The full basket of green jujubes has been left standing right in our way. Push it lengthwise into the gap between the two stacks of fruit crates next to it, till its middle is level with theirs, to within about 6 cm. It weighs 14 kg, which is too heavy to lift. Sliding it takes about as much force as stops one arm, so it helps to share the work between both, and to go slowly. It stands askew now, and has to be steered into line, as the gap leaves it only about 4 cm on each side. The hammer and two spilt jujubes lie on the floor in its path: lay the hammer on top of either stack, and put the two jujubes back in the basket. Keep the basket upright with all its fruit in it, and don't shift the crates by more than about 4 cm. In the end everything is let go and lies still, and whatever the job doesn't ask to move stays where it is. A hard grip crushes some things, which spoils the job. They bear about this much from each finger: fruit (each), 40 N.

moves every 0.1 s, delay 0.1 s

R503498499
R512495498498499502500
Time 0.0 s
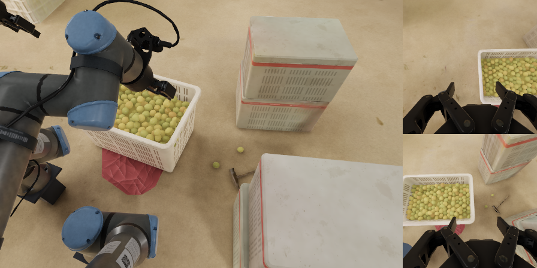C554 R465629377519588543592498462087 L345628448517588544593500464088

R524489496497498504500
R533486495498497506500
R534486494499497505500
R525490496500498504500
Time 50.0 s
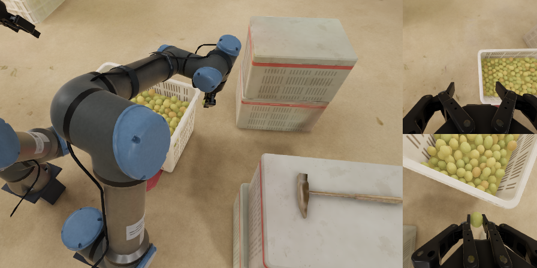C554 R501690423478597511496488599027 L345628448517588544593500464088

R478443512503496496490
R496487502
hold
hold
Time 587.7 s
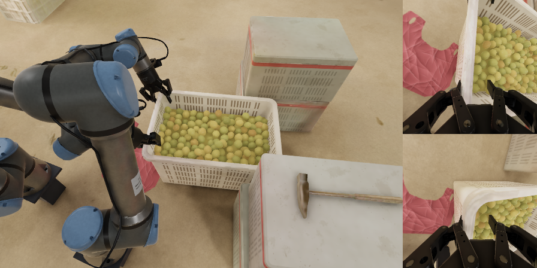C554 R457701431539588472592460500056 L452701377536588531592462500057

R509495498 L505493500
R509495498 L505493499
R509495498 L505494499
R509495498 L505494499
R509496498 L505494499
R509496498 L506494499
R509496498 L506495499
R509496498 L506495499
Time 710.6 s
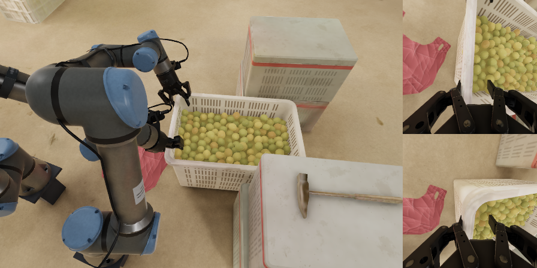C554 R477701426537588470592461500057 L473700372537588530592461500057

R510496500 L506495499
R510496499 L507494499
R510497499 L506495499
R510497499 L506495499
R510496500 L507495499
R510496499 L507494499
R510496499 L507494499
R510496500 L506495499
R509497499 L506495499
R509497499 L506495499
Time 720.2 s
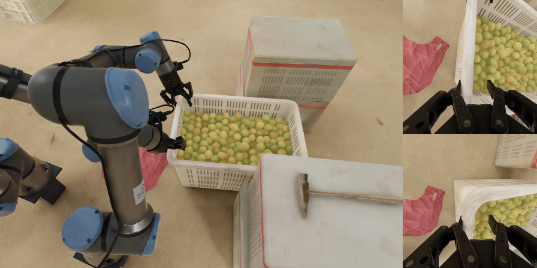C554 R479702426538588471592460500057 L475701372537587531592461500057

R507497500 L504495500
R507496499 L504495500
R508496499 L504495500
R508496499 L505494500
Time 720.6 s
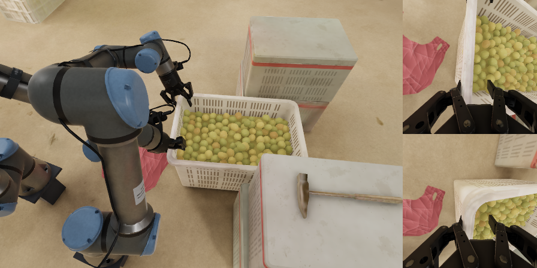C554 R479702426538588470592461500057 L475701372537588531592461500057

R508495499 L505494500
R508495499 L505493499
R508495499 L505493499
R508495499 L505493499
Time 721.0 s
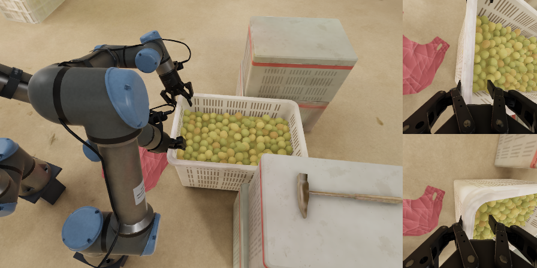C554 R479701426538588470592461500057 L475701372537588531592461500057

R508495499 L505493500
R509494499 L506493500
R509495499 L506493499
R509495499 L506493499
R508496499 L505494499
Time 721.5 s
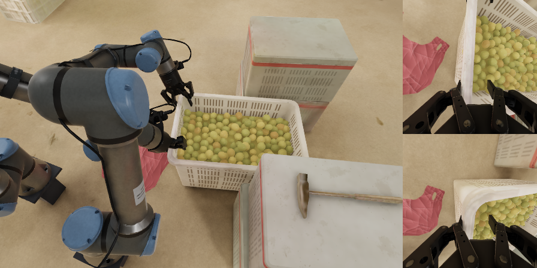C554 R480701426537588470592461500057 L476700372537588531592461500057

R508496499 L505494499
R508496499 L505495499
R508496499 L505495499
R508497499 L505495499
R508497499 L506495499
R509497499 L506495499
R509497499 L506495499
R509497499 L506495499
R509497499 L506495499
R509496499 L506495499
R509496499 L506494500
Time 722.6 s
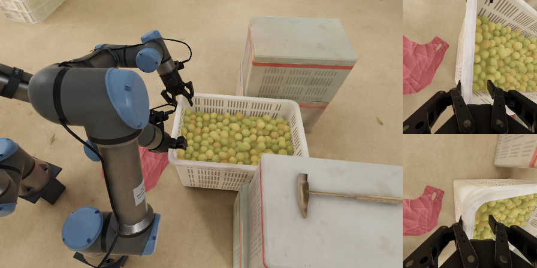C554 R480701426537588470592461500056 L476700372537588531592461500057

R500500500500500500500 L500500500500500500500
R500500500 L500500500
R495499501
R497499501
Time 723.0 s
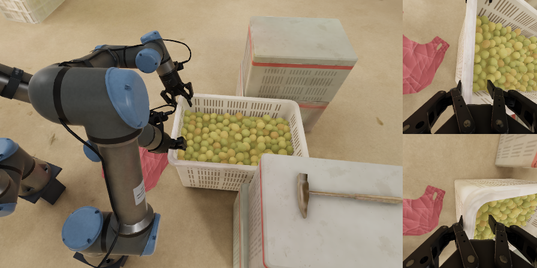C554 R479701426537588470592461500056 L476701372537588531592461500056

R497500501
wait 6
R502500500500500499500 L500501500
R503501499 L500502501500501498500
R505501499 L500502501
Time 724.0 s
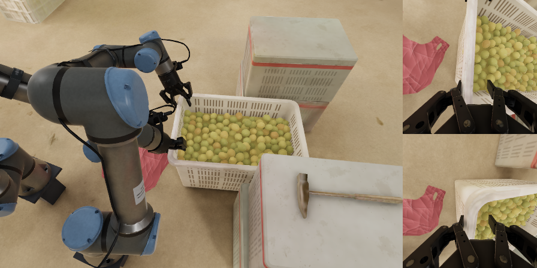C554 R479701426538588470592460500056 L475701371537588531592461500056

R505502498 L499503502
R504501499 L500501502
R503501499 L501500501
R504500499 L502498501
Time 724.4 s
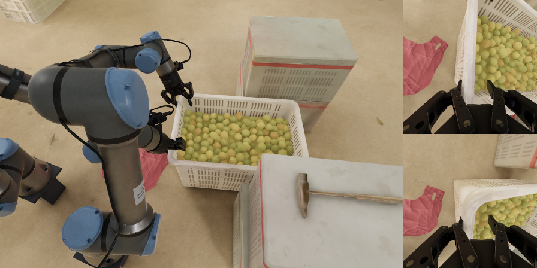C554 R480701426538588471592460500056 L475702372539587531591459500056

R504500499 L503497500
R505500499 L503497500
R506499499 L503497500
R506499499 L503497500
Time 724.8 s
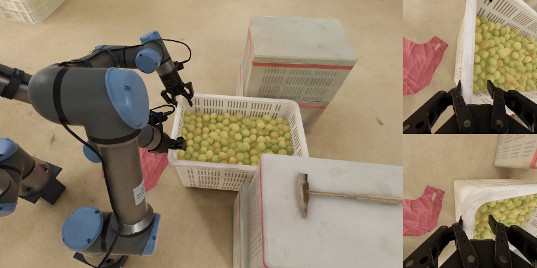C554 R480701426538588471592461500056 L476701372538587531592460500056

R507499499 L503497500
R507498499 L504496500
R508498499 L504496500
R508497499 L504495500
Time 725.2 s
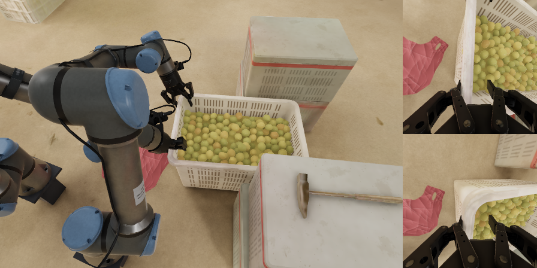C554 R480701426537588471592461500057 L476701372538587531592460500057

R508497499 L504494500
R508496499 L504494500
R509496499 L505494500
R509495499 L505493500
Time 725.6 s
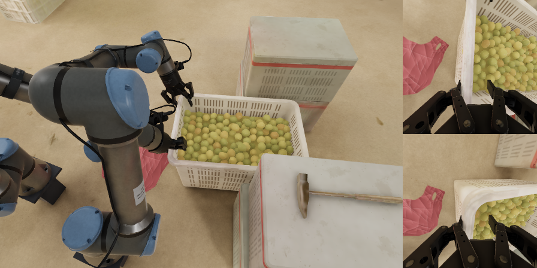C554 R480701426537588470592461500057 L476701372537588531592461500057

R509495499 L505493500
R509495498 L505493500
R509495498 L505492500
R509495498 L505493500
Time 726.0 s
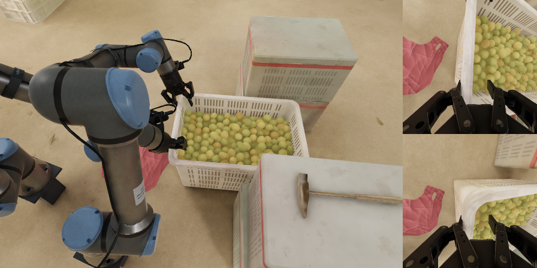C554 R480701426537588470592461500057 L476701372537588531592461500057

R509495498 L506492500
R509495498 L506492500
R510495498 L506492500
R509495498 L506493500
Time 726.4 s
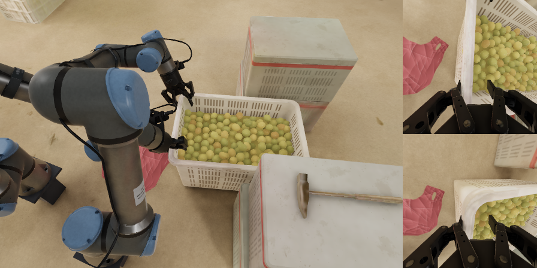C554 R480701426537588470592461500057 L476701372537588530592461500057

R509496498 L506493500
R509496498 L505494500
R509496499 L505494500
R509496498 L505494500
R509496498 L506494500
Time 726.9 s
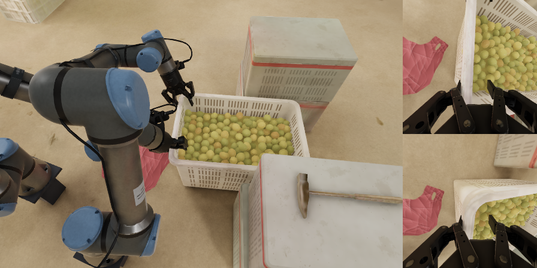C554 R481701426537588470592461500057 L477700372537588530592461500057

R509497498 L506494500
R509497498 L506494500
R510496499 L506494500
R509497498 L506494500
R509497498 L506494500
R509497498 L506494500
R509496498 L506494499
R509496498 L506494499
R509496498 L506494500
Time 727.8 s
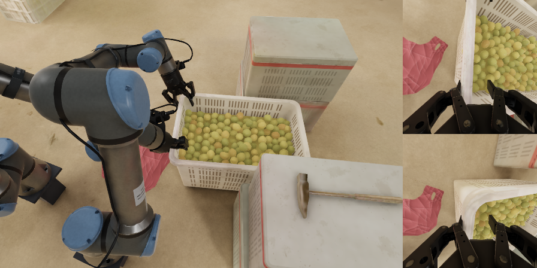C554 R481701426537588470592461500057 L477700372537588531592461500057

R500500500500500500500 L500500500500500500500
R500500500 L500500500
R500494499 L499498500
R500494499 L496498501
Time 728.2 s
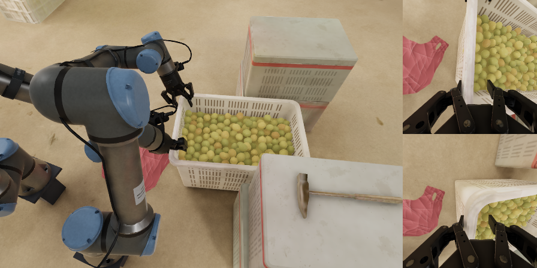C554 R480702426537588470592461500056 L476701371537588530592461500056

R497498501 L495499501
L496500501
hold
hold
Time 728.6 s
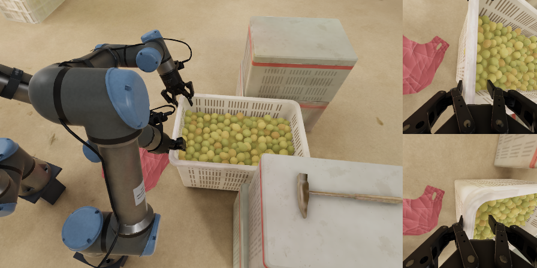C554 R480701426537588470592461500056 L475701371537588530592461500056

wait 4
R502501499500500499500 L502500501500500499500
R503503499500500498500 L503501501500500498500
R504504499 L503502501
R504504499 L502503501
R504503499 L502502501
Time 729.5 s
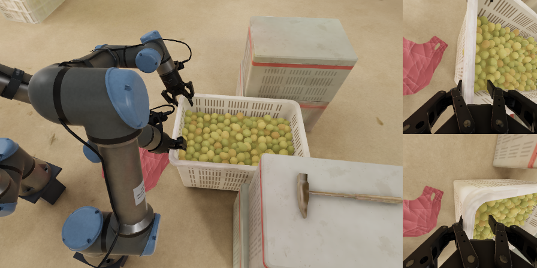C554 R481701426539587471591460500056 L476701372539587531591459500056

R504502498 L503500501
R504501498 L503499500
R505501498 L503499500
R506501498 L502499500
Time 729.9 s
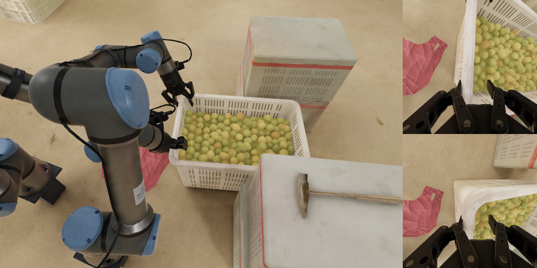C554 R481701426538588471592460500056 L477701372539587531591459500056

R506500498 L503498500
R507500498 L503497500
R508500498 L504496499
R508499498 L504496499
